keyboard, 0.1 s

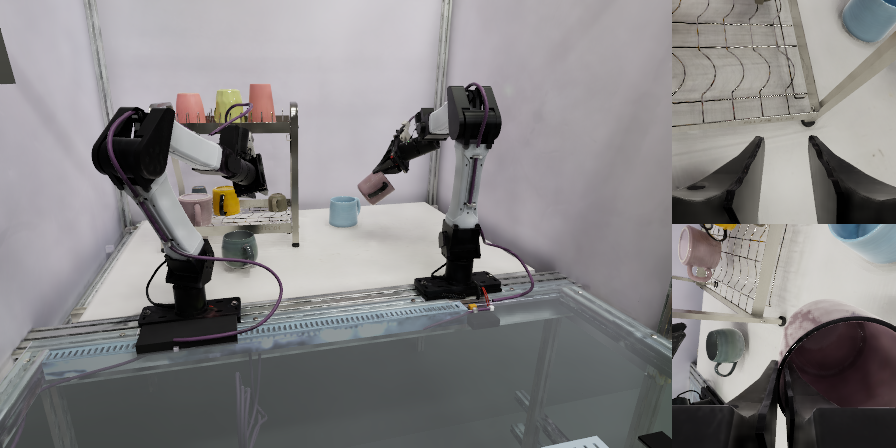R 125 247 1267, -79 42 44, 58 75 32, 5. L -213 277 1122, 14 35 93, 97 -24 -6, 31. Camera 469, 0 31 95, 100 0 0

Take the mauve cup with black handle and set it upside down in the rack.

R> a6 r3 s7 j2 x5 L> d2 r5 s4 l2
